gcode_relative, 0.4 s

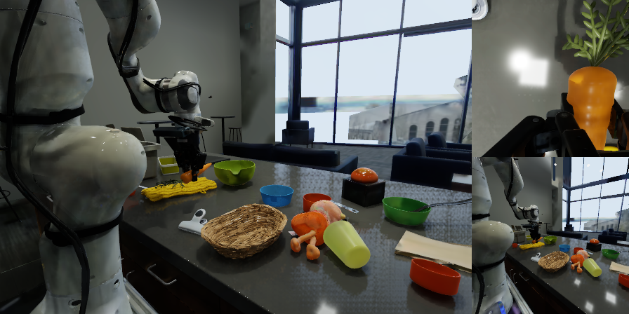R 403 226 106, -4 -3 -100, -9 100 -3, 32. Camera -112 -447 342, 73 65 -20, 66 -75 -2

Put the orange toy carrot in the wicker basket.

G91 G1 X0.4 Y-1.5 Z3.0 A0.1 B-0.1 C0.0 S0.4
